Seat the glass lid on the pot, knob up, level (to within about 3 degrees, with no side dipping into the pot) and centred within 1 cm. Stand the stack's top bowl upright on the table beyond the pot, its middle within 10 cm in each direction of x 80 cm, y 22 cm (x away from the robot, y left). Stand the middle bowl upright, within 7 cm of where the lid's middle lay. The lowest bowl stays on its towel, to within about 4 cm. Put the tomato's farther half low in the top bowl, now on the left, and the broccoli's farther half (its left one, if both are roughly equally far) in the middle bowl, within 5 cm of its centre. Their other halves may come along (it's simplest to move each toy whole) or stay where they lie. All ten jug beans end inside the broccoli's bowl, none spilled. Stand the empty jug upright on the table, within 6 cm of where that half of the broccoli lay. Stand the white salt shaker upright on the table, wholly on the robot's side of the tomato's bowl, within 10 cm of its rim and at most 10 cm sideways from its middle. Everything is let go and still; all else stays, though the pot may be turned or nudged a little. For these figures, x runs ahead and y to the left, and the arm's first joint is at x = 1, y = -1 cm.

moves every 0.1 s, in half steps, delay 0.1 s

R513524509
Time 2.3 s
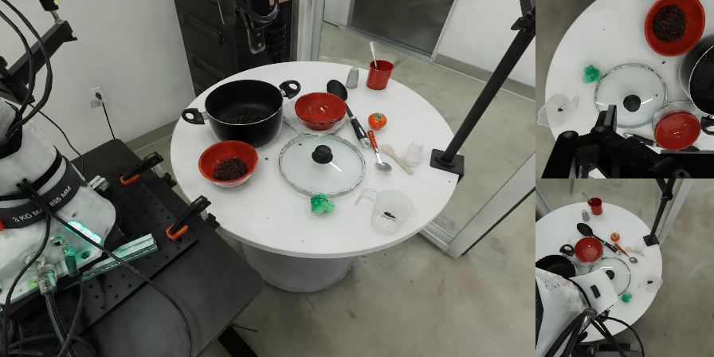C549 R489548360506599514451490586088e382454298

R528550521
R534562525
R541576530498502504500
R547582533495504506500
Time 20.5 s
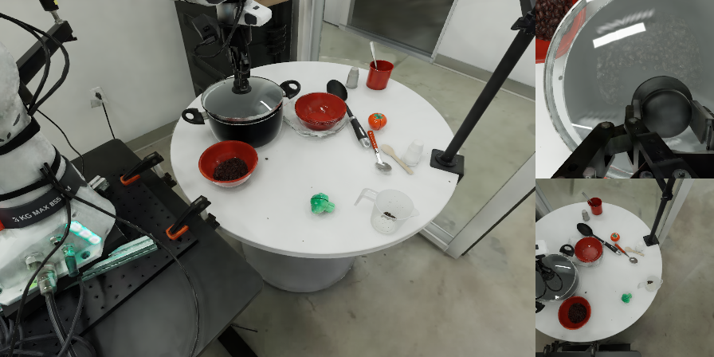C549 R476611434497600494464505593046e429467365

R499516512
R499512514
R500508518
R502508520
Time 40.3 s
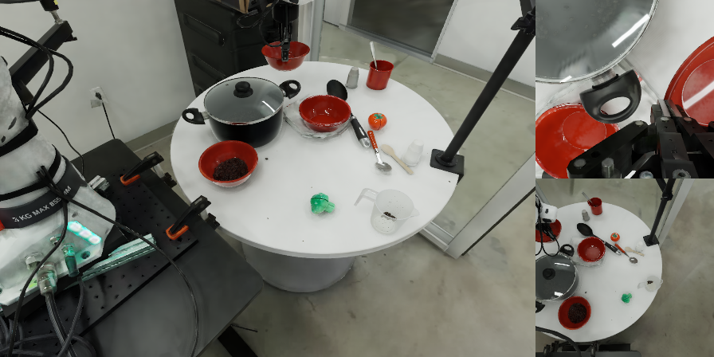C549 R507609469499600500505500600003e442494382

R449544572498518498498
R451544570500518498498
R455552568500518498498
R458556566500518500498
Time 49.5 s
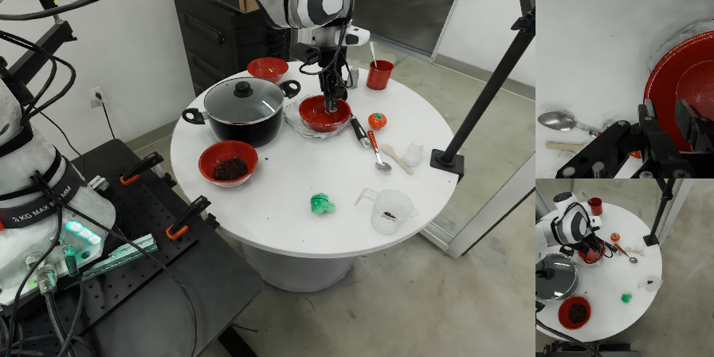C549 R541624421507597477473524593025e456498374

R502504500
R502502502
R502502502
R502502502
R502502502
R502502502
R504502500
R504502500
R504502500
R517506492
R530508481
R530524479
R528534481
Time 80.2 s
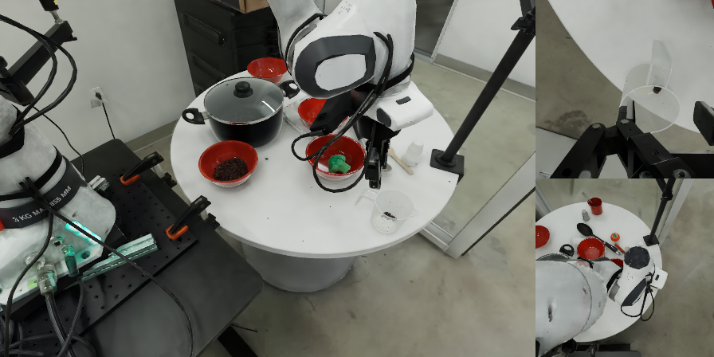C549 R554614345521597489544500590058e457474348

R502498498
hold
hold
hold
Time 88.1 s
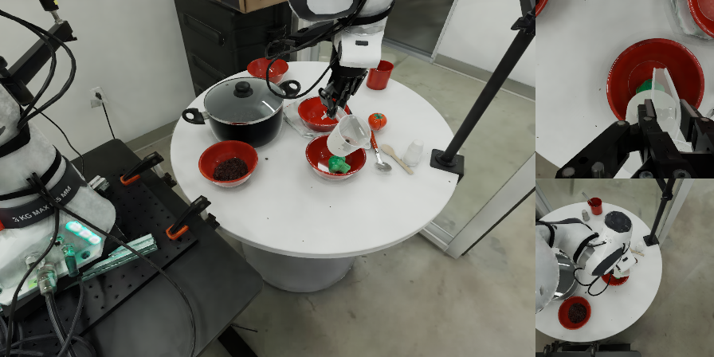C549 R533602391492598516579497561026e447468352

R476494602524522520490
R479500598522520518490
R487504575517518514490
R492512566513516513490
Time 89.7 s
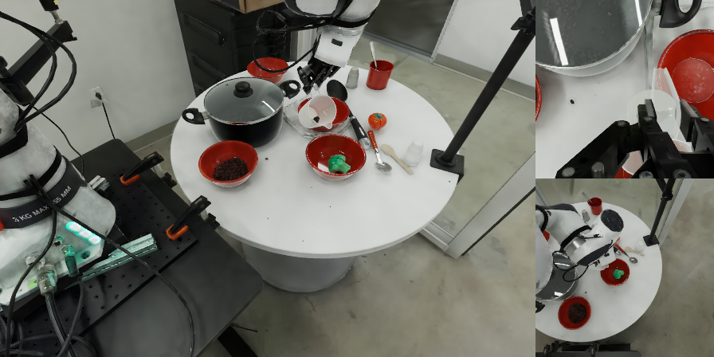C549 R524602414480591535587499549026e449471354

R512514517502508504490
R512514517502506504490
R512514517502506504490
R511514515502506502490
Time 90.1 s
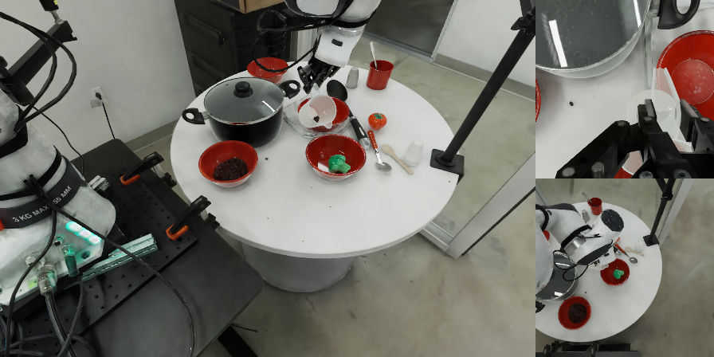C549 R525603415480591536587500548026e450472355

R509512511
R505508507
R504502502
hold
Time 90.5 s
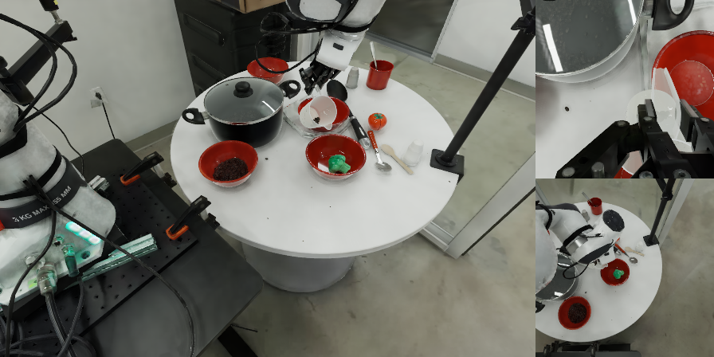C549 R526605416480591537588501547026e451473355

R500496500
R498496498
R498496498
R498496498
R498496498
R498496498
R498496498
R498496498
R498496498
R496498498
R496498498
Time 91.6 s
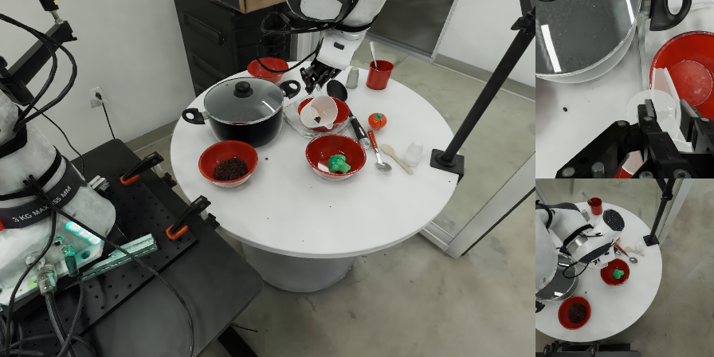C549 R526604416480591537588500547026e451473355

R496500498
R496500496
R496502496
R496502498
hold
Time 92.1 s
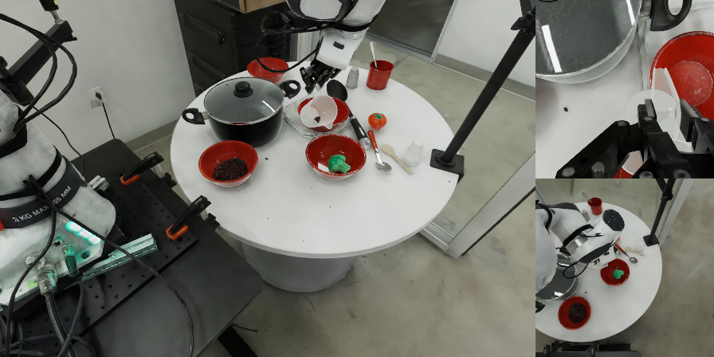C549 R526604416480591537588500547026e451473355

hold
R505496490515500507490
R512494481529500515490
R517492467542498522490
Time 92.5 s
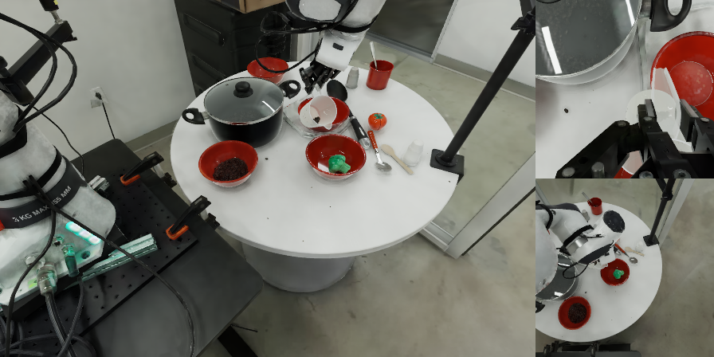C549 R526604415478587543589500545026e454473352

R522494458550496527490
R528498458552496527490
R533504467554496525490
R537512473554494525490
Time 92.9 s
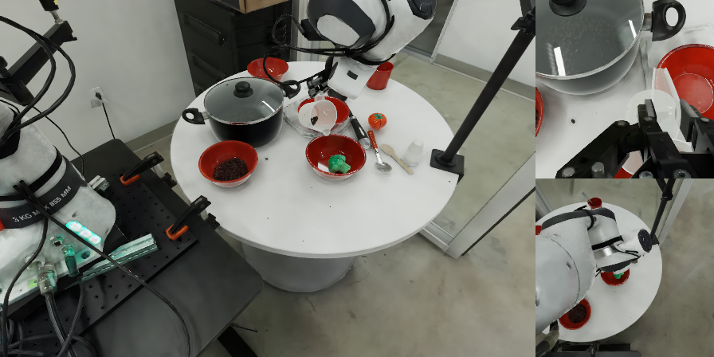C549 R528602406468571563590501544026e461477344

R538516477554494525490
R540522476554494525490
R543526474554496525490
R543528474552496523490
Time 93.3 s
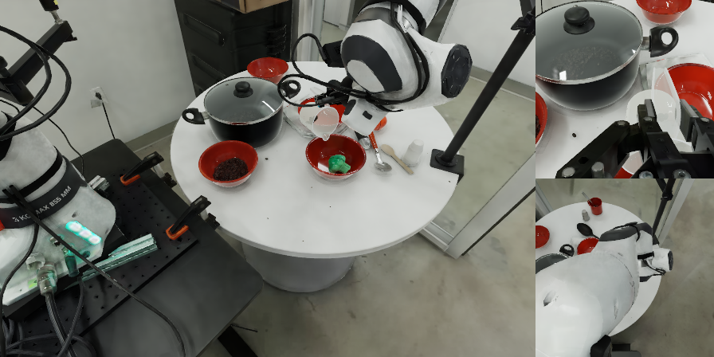C549 R531602400460548578589502545026e471486336

R543528474548496521490
R538526477544494518490
R536524479541494516490
R534522481539494516490
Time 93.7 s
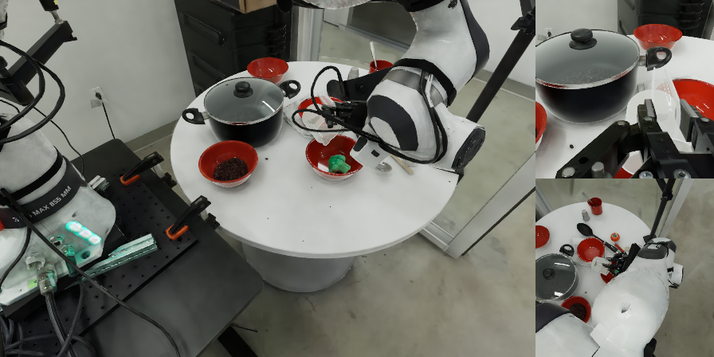C549 R534604395456528586589502545026e480499328

R534522481537496516490
R532522479537496516490
R530524477537496516490
R526522482529496511490
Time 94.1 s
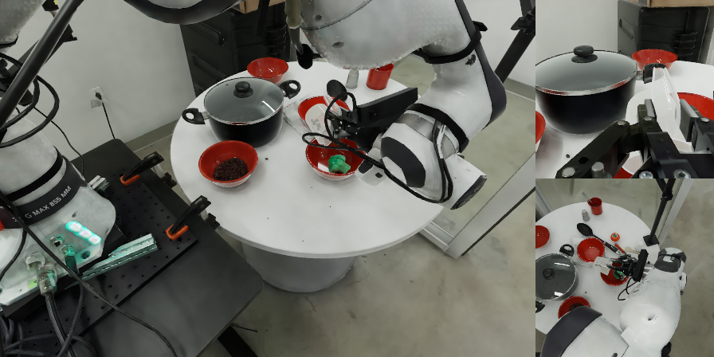C549 R537606392455513588589501545026e484510323

R524522482527496511490
R521518486525496510490
R519516486523494512490
R515516489517494510490
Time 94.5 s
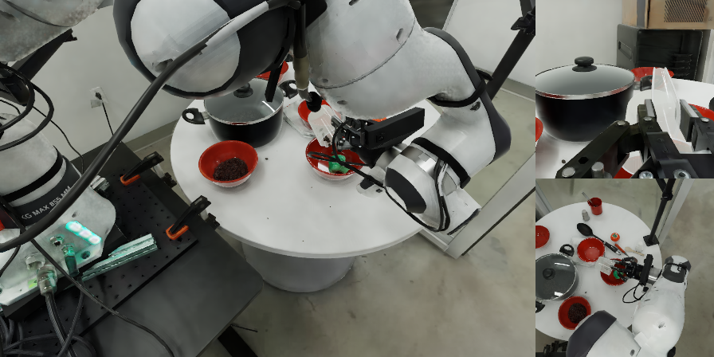C549 R539607390455501589589500545026e486521319

R515516487517496510490
R515516487517496512490
R515516485519496512490
R514518483517496512490
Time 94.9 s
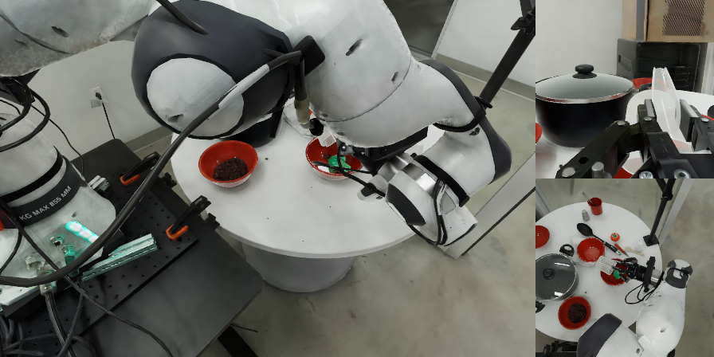C549 R540608388455493589589500545026e486529317

R509518487513496509490
R507516491509494507490
R504512496506494505490
R502508498504494504490
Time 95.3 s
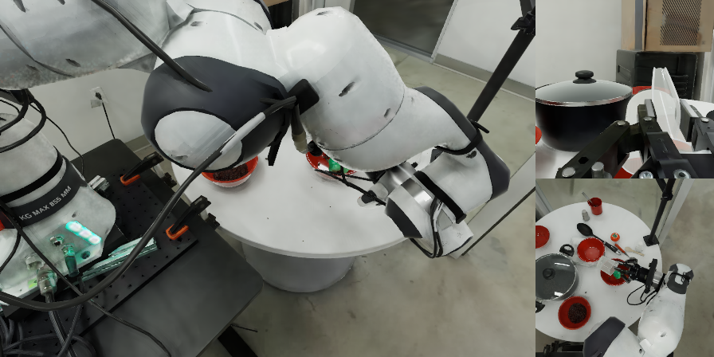C549 R541609387456488589589500545026e486536315

R502508498504494502490
R500508498504494504490
R502510498
R504508498
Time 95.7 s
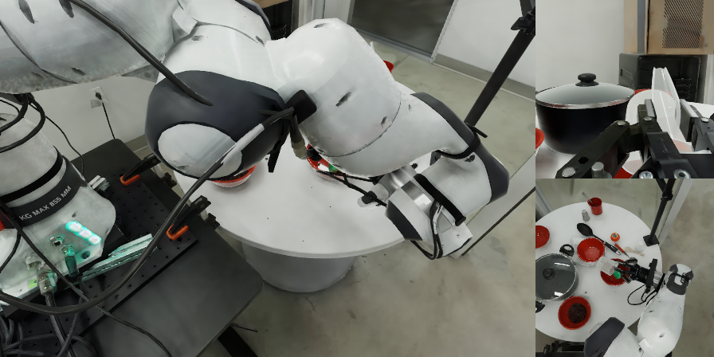C549 R540610386454485588588502547026e486539315

R510502501
R512494501
R510492501
R506492501
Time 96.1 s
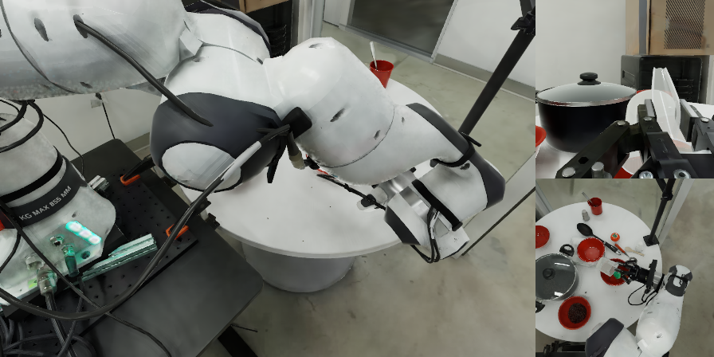C549 R541610386454485587588501547026e485542315

hold
hold
R496502502
R496502500
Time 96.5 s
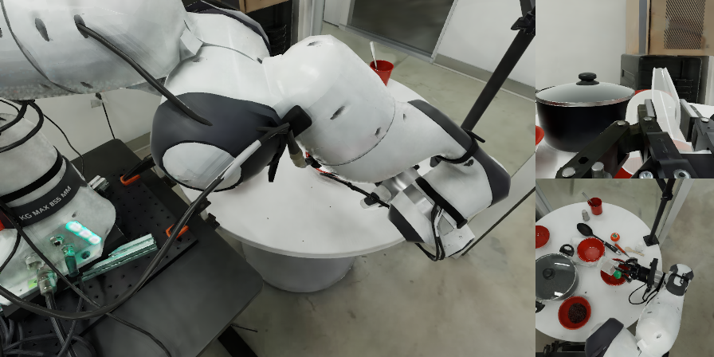C549 R542610387453485587588500547026e485542316

hold
hold
hold
hold
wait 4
